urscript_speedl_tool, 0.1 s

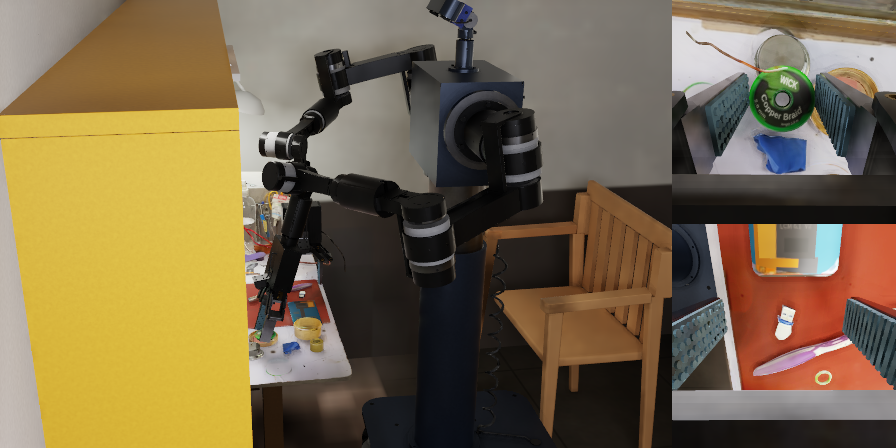R -83 818 1817, 0 100 0, -99 0 -16, 76. L -158 811 1551, -28 96 -8, -27 0 96, 46. Camera 866, 0 34 94, 100 0 0

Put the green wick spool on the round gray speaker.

speedl(in_tool([0.000, 0.000, 0.000, 0.00, 0.00, 0.00]), a=5) # right
rq_move(17) # right
speedl(in_tool([0.045, -0.013, 0.026, 0.00, 0.00, 0.00]), a=5) # left
rq_move(135) # left
